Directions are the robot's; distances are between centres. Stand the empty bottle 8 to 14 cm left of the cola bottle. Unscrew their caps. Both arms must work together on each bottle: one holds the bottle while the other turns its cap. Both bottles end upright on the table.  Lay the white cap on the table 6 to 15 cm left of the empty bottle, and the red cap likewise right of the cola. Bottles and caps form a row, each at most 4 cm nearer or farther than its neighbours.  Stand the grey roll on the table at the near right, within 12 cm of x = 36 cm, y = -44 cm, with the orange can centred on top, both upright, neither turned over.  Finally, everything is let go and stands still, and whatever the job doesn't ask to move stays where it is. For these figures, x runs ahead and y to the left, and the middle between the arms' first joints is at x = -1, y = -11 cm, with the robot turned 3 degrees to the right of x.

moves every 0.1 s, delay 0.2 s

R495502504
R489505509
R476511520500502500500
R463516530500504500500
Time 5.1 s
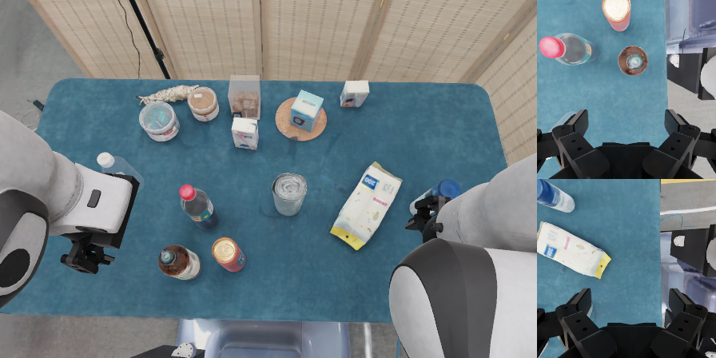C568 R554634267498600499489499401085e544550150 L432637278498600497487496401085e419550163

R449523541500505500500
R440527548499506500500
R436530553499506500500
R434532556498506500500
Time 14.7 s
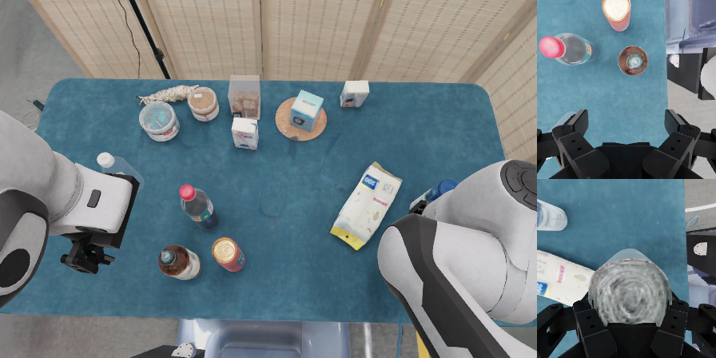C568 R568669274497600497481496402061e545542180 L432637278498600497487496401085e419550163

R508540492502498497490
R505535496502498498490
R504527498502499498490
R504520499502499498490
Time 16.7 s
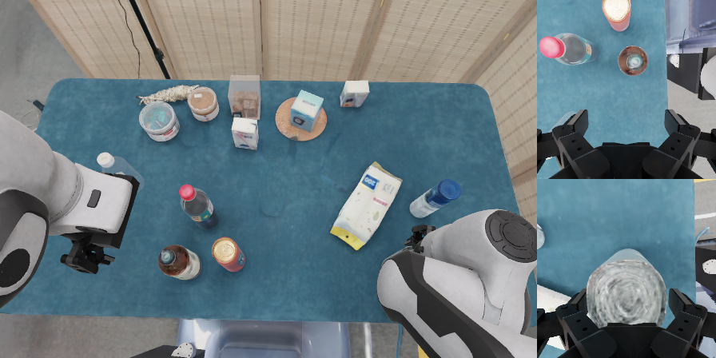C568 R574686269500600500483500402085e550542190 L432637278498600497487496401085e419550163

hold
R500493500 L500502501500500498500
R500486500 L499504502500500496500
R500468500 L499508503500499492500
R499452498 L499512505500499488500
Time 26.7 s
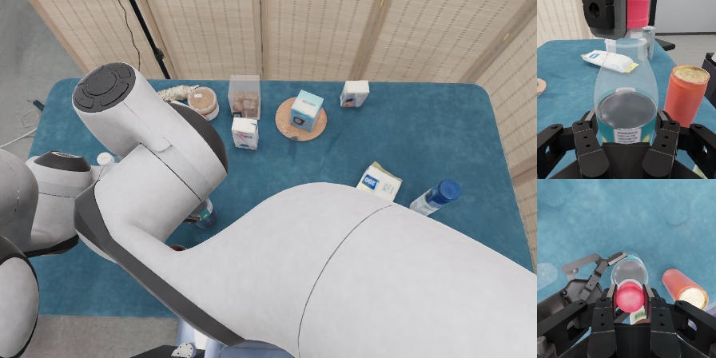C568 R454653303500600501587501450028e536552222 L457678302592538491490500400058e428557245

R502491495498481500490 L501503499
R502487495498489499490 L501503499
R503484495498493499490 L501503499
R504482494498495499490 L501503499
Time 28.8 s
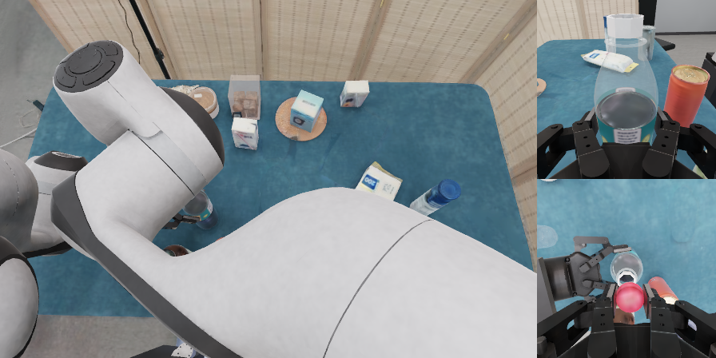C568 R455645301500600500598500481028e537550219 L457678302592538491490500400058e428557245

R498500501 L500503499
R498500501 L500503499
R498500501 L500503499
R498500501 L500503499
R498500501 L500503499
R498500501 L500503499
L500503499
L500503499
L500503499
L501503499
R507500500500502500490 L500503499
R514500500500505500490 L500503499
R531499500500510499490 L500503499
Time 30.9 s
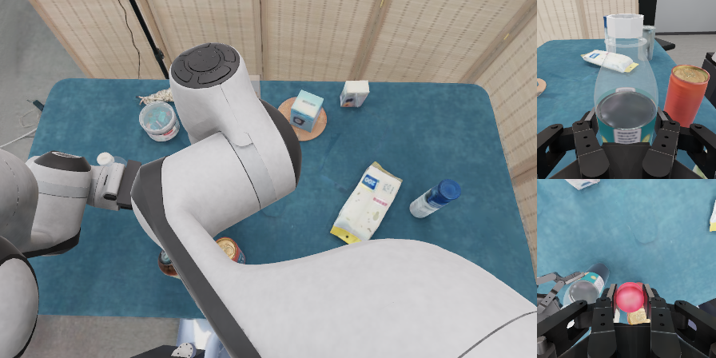C568 R481650302498600499587501450028e538545207 L457678302592538491490500400058e428557245

R505583496500507498490 L500503499
R498586499499504500490 L500503499
R494587501 L500503499
R492582502 L500503499
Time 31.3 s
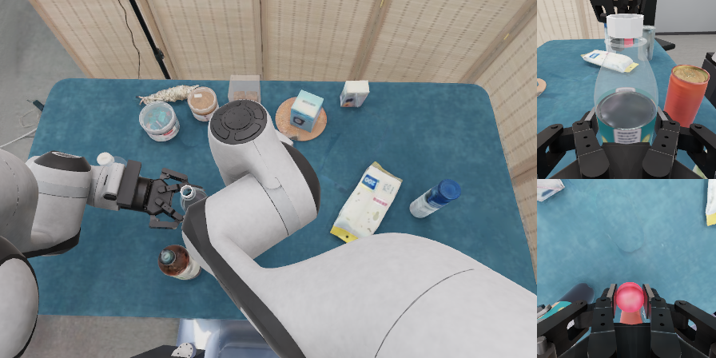C568 R489670300501600501580500440028e541547212 L457678302592538491490500400058e428557245

R492577503 L500503499
R492566503 L500503499
R493556505 L500503499
R493544507 L500503499500501500527
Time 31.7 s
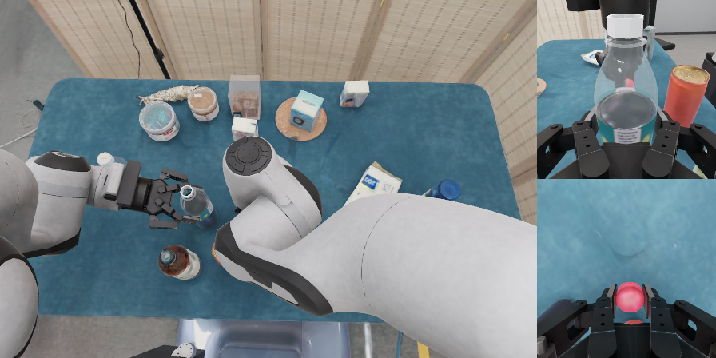C568 R489693299499600500579500439028e544555229 L457678302592538491490500400058e428557245

R493536508 L501503499500501500527
R494527508 L500503499500501500527
R494522508 L501501498500502499520
R495515507 L501499499500501498511
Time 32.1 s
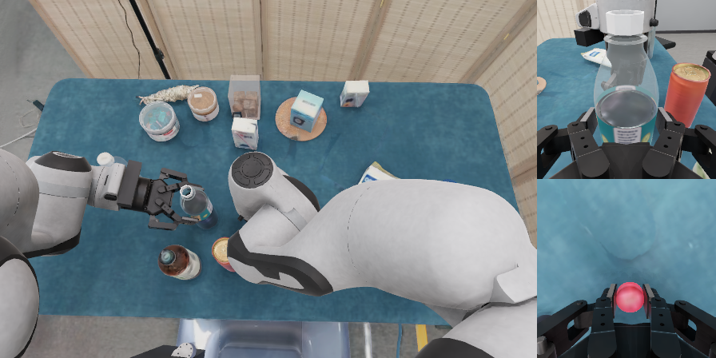C568 R488704298499600499579500439028e544561237 L457679302592539491490500400065e428557245

R496511507
R497509507
R497508506
R497508506 L500498500
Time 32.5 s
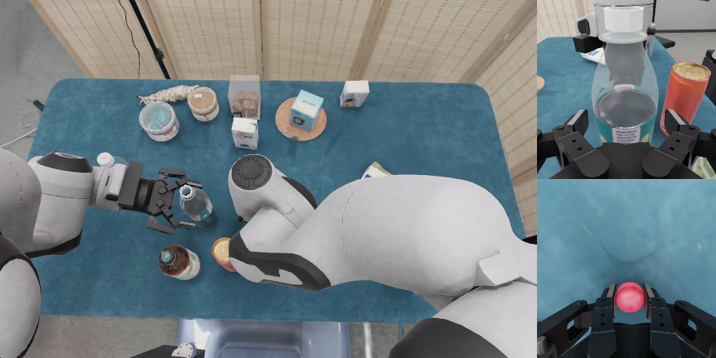C568 R488708299498600498579500438028e543563240 L457680302592539491490500401085e428557245

R497507504 L500498500
R497506502 L499498501
R499503501 L499498502
L498499502
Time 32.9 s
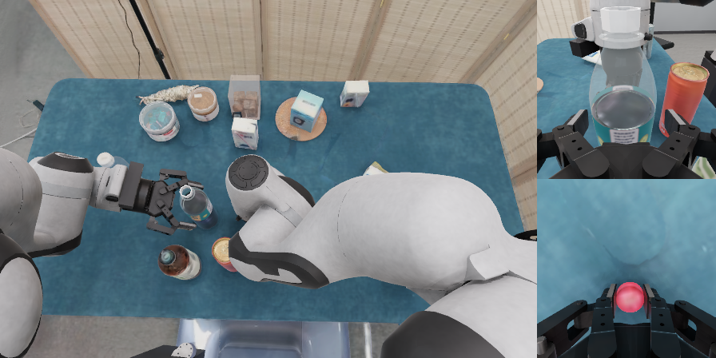C568 R487709300499600500579500438028e542564241 L458679302592538490489500401085e428557245

L499499502
hold
hold
hold
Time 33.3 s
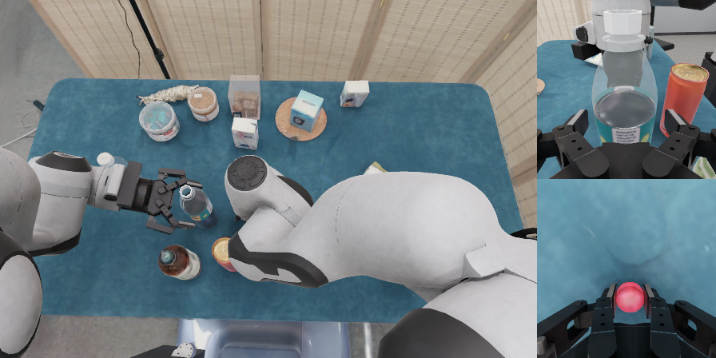C568 R487710300500600500579500438028e542565241 L457679302592537490489500401085e428557246

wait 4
R501501501500499499523 L495500499
R501501501500499499523 L491500499
R501501501500499499523 L481500499
R501501500500500500516 L473500499500499500500
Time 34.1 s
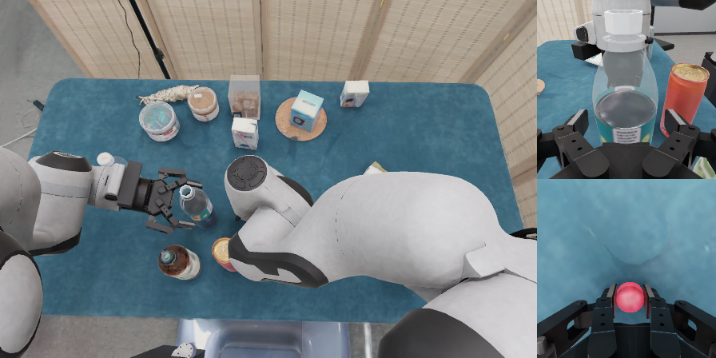C568 R487710300500600500579500438028e542565241 L457679302592537490489500401085e428557246

R501492499500500500508 L464500499500495499500
R502484499 L458500498501491499500
R502466499 L457500495501487498500
R503450497 L458500493501484498500
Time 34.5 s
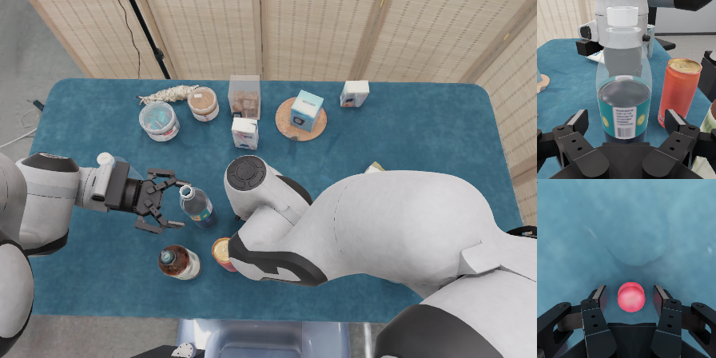C568 R487710301500600500579500439052e542565241 L449679303593537493492500400085e425558247

R506429494499501499500 L459500488501480497500
R509415492499502498500 L459500485502476496500
R512413489499512498500 L457499483503473496500
R515417485499521497500 L456497481503472495500
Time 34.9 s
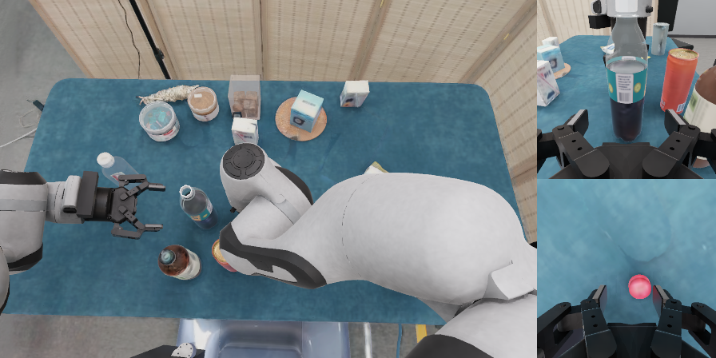C568 R484699303498600500578502437052e543560236 L435680302593536507507500400085e419558247

R516427482499527497534 L455495482503471495500
R515436480499531497534 L455495483503471495500
R511447477499531498531 L456496488503471496500
R508454475499529498522 L457499493503472496500
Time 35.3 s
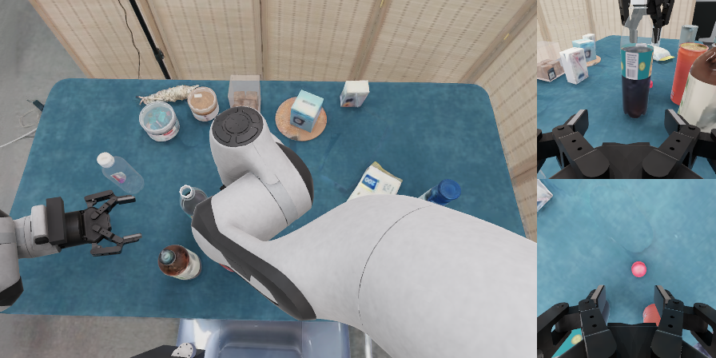C568 R485675304498600501563502422059e542550220 L419682297589533531533500406085e413557245

R503465470498526498514 L459502502503473496500
R499473466498524498506 L459507508503475496500
R493484459498525499500 L462513515502480497500
R488493453498527499500 L464518520501484498500
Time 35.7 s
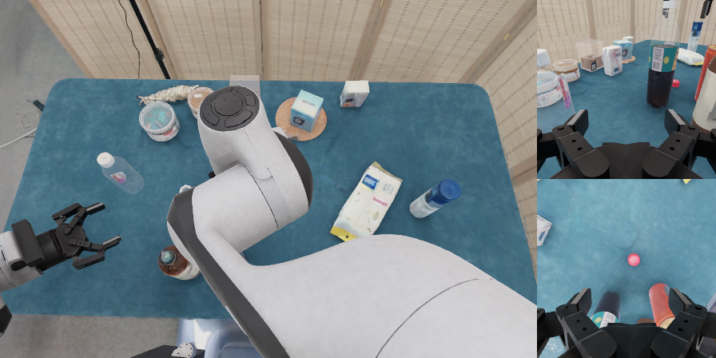C568 R484661301499600501538501408085e538546208 L404682296578529555558500418085e406558244

R486502448499528498500 L470521525501490499500
R485508447499529498500 L475521529500495499500
R488511451499527498500 L480520528
R490511456500525499500 L482519527
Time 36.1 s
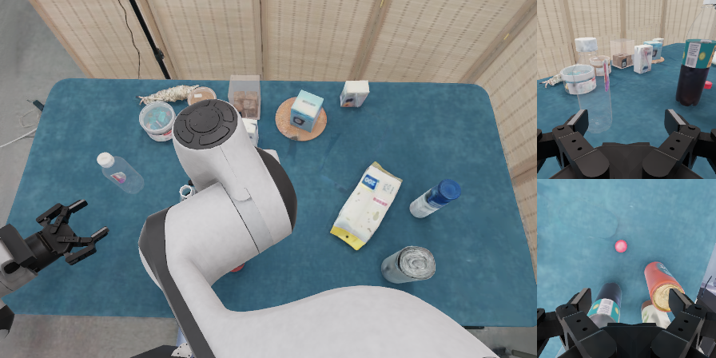C568 R478659292499600500512500401085e536544201 L394686301569526568570501429085e402562248

R494510465501521499500 L484515522
R497509472501518500500 L486512519
R500507479501514500500 L489509514
R502506483501510500500 L491506511
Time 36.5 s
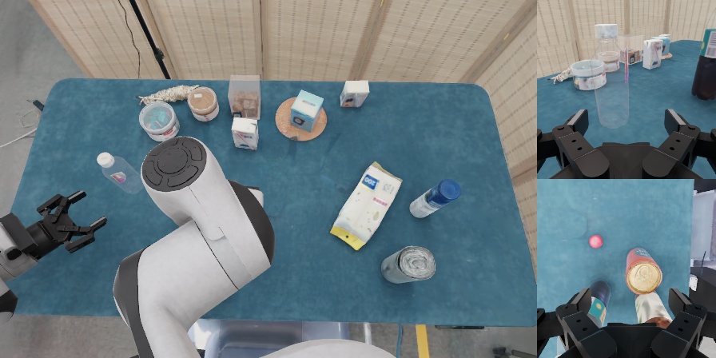C568 R472661281500600498489498401085e534544196 L389691308569526568570502428085e400568254

R504505488502506500500 L494503508499498498500
R505504490502504500500 L496501506499498498500
R505503491502503500500 L497500505499497498500
R506502491 L497499504499497498500
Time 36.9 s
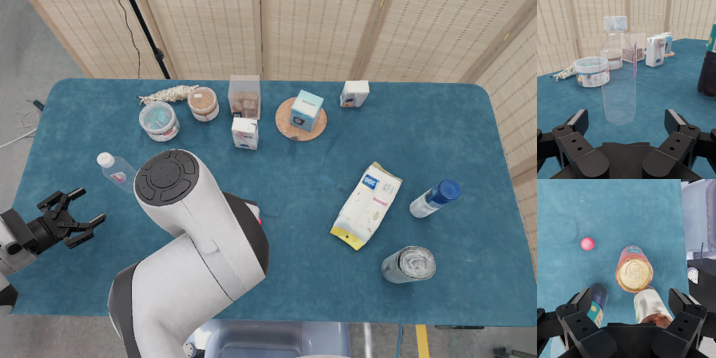C568 R470662278500600498480498402085e533544195 L387693310569526567569502428085e399571256

R506502491 L498499504499497498500
R506502491 L498499503
R506502492
R505501495
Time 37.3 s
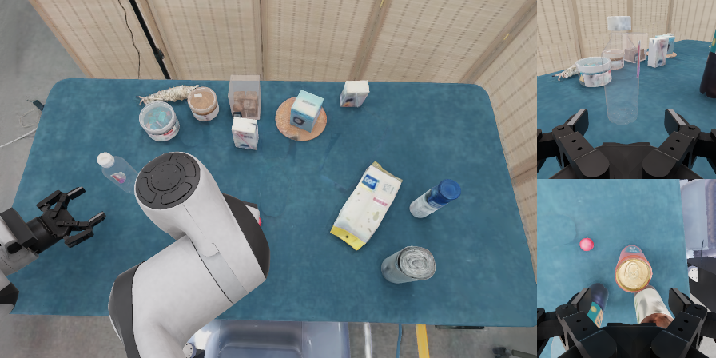C568 R471663278500600499478499402085e533544194 L387693311569526568570501429085e399571256

R504500498
R502500501
R501500502
R499500503
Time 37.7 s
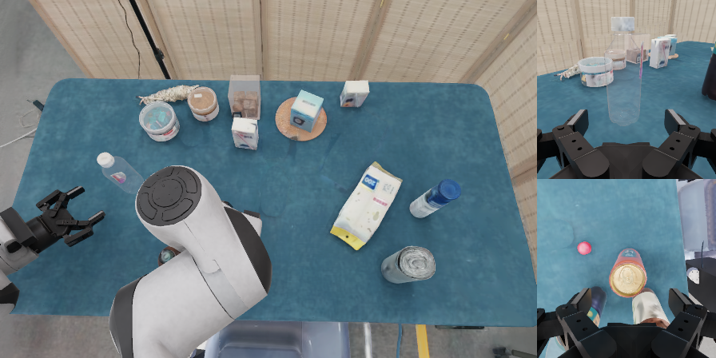C568 R472663275500600501477501403085e532544190 L386693312568526569571500430085e399571256

R498501502
R498501501
R497501500
R496501500
